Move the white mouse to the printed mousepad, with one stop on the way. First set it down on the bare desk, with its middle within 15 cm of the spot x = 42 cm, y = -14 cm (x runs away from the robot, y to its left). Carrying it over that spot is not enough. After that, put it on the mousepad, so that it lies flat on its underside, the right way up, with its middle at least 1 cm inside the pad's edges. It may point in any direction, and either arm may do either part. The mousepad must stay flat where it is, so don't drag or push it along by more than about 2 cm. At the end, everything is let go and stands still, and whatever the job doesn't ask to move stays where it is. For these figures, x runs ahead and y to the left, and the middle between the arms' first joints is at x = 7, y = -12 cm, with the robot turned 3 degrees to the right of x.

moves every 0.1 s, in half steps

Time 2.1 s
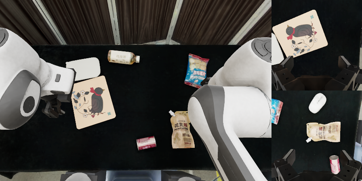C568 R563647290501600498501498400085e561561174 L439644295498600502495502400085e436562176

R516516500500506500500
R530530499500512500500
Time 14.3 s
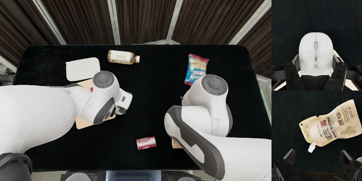C568 R556690294500600500465500406085e560553204 L474708308500600501466501406057e444558240

L391498535
L389500538
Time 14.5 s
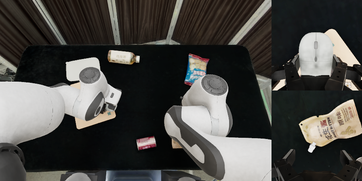C568 R556690294500600500465500406085e560553204 L462708312500600501466501406057e441558241

L393502537
L409510534
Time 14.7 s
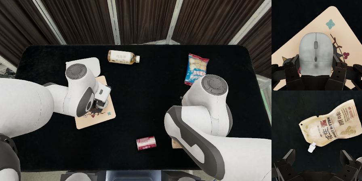C568 R556690294500600500465500406085e560553204 L451708316500600501466501406057e438559242

L423518528
L450526519
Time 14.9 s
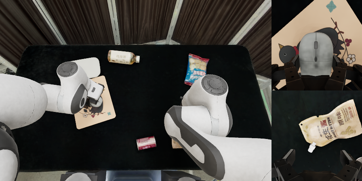C568 R556690294500600500465500406085e560553204 L444711318500600501466501406057e436560246

L467530513
L487530507
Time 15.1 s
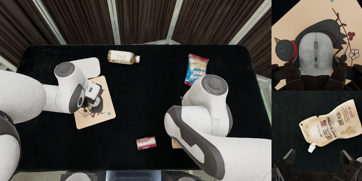C568 R556690294500600500465500406085e560553204 L441714319500600500466501406057e435562249

L496526504
L498514502
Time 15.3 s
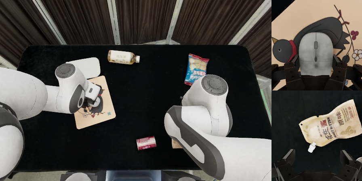C568 R556690294500600500465500406085e560553204 L441716319500600500466501406057e434563252

L500508500
hold
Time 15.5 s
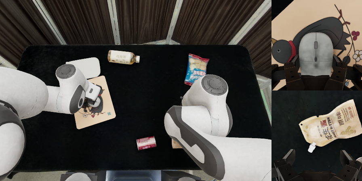C568 R556690294500600500465500406085e560553204 L441717319500600501466501406057e434563252

hold
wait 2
L500500500500500500528
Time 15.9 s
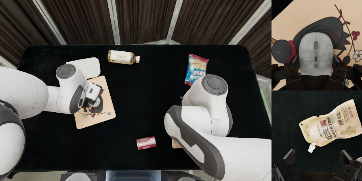C568 R556690294500600500465500406085e560553204 L441717319500600501466501406057e434563252

L500500500500500500528
L500500500500500500528
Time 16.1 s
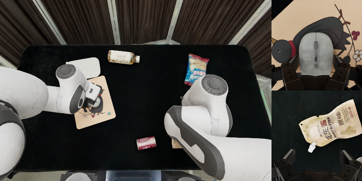C568 R556690294500600500465500406085e560553204 L441717319500600501466501406069e434563252

L500500500500500500521
L500480500500500500511
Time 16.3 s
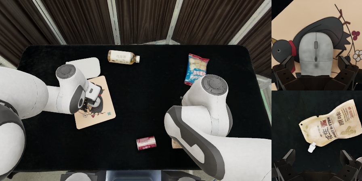C568 R556690294500600500465500406085e560553204 L441717319500600501466501406084e434563252

L500462500
L500424498
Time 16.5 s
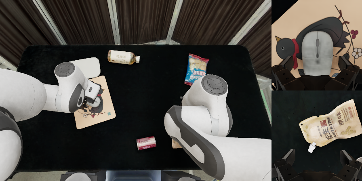C568 R556690294500600500465500406085e560553204 L441712320500600501466501406085e435561248

L501402494
L501404494
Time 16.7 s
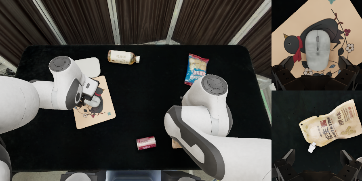C568 R556690294500600500465500406085e560553204 L440702320500600501466501406085e436557239

L501420494
L502464496
